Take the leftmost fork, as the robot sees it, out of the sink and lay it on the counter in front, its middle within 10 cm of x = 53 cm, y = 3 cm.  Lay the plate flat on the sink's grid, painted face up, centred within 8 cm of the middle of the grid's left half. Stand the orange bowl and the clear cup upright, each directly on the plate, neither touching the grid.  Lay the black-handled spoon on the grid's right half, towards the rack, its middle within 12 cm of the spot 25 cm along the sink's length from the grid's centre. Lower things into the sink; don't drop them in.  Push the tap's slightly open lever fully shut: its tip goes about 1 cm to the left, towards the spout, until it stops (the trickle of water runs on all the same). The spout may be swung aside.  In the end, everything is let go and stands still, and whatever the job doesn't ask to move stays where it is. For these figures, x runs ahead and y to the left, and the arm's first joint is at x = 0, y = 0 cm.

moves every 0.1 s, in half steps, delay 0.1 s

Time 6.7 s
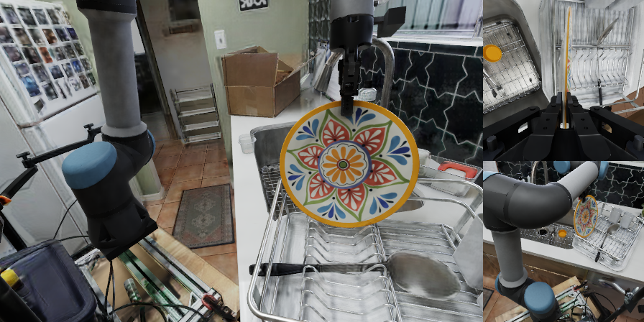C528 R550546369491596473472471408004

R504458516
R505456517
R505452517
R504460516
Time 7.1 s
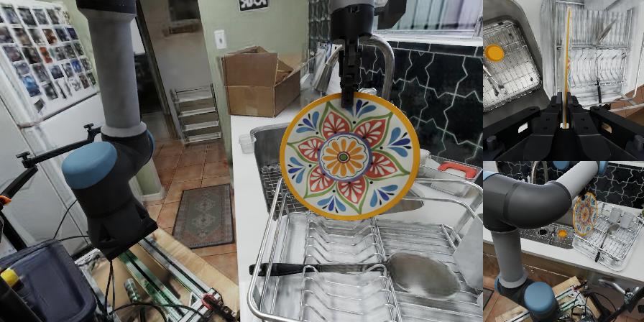C528 R551542370491596473472471408004

R504456516
R505454517
R504460516
R505458517
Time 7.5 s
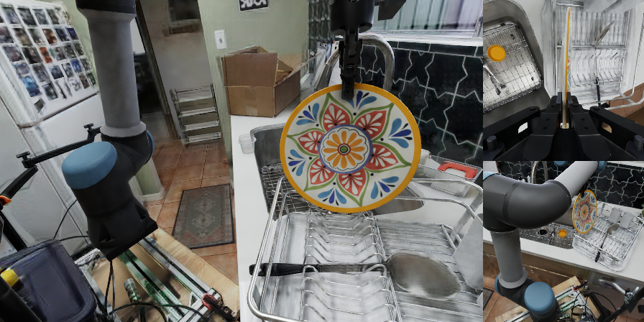C528 R551538372491596473472471408004

R505456517
R504464516
R505460517
R505458517
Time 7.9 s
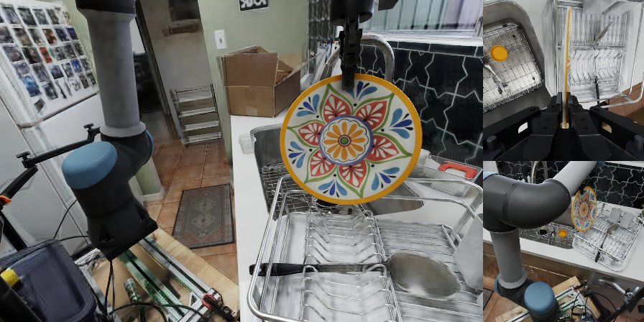C528 R551534373491596473472471408004

R504464516
R505462517
R505458517
R504466516
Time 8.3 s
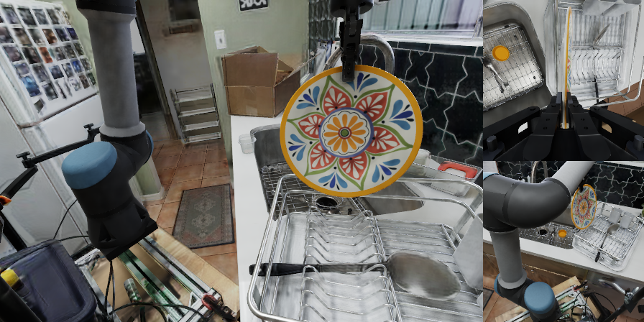C528 R552530374491596473472471408004

R505462517
R505458517
R504464516
R505464519504506499496
